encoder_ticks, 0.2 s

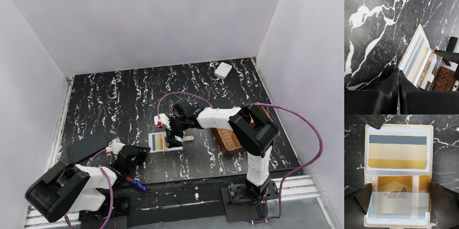R joints 39 108 62 -9 -38 -42, 277 23 32, -4 75 -66, 100 5 0, 85. L joints -40 78 6 36 -17 -88, 238 125 15, 78 -28 -57, 45 -40 80, 0. Camera -143 26 891, 54 -4 -84, -10 -99 -2
2490,3281,2750,1941,1618,1565,85,1594,2937,2117,2459,1858,1050,0

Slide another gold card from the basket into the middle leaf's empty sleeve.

2503,3283,2745,1970,1627,1596,81,1593,2952,2110,2450,1854,1052,0
